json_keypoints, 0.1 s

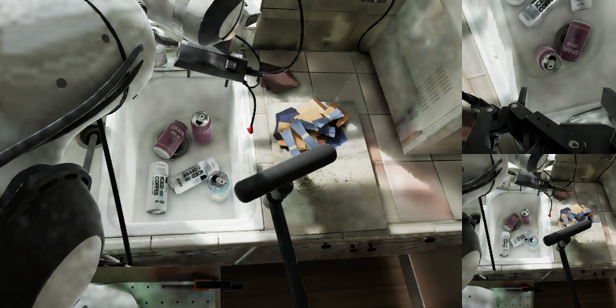R 510 -230 138, 2 4 -100, 20 98 4, 87. Camera 29 -212 740, 42 -11 -90, -1 -99 11
{"arm": {"points": [507.8, -234.3, 258.3, 499.3, -282.1, 136.3, 520.9, -177.5, 140.6]}}

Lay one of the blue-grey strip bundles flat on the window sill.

{"arm": {"points": [499.0, -269.4, 332.5, 490.7, -323.0, 212.8, 506.0, -216.8, 212.3]}}
